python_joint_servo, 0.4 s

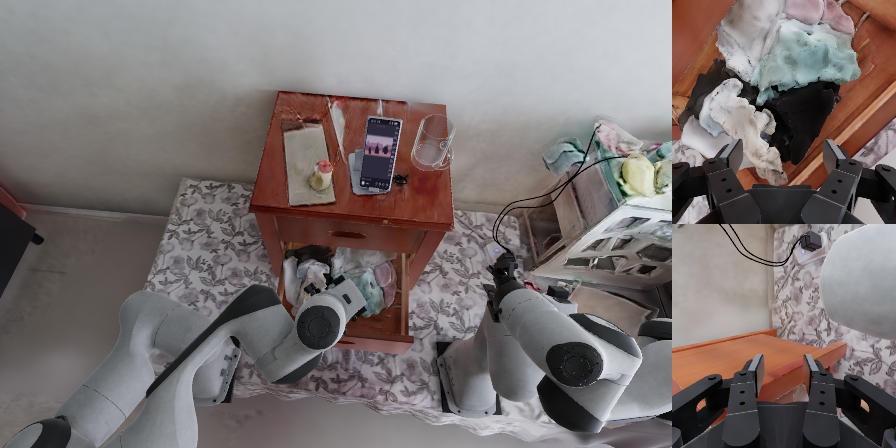R joints 85 -98 15 -162 -28 69 119, 115 -333 339, 66 -3 -75, -75 4 -66, 35. L joints -22 -69 -56 -148 -35 106 -44, 68 39 227, 37 -2 -93, -74 -61 -28, 72. Camera -192 24 1133, 48 0 -88, 4 -100 2
right.servo_j([1.476, -1.716, 0.267, -2.824, -0.493, 1.212, 2.084])
right.gripper.move(0.035)
left.servo_j([-0.389, -1.203, -0.974, -2.578, -0.603, 1.854, -0.761])
left.gripper.move(0.072)

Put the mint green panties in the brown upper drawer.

right.servo_j([1.588, -1.676, 0.254, -2.816, -0.530, 1.154, 2.179])
left.servo_j([-0.272, -1.127, -0.978, -2.509, -0.649, 1.820, -0.908])
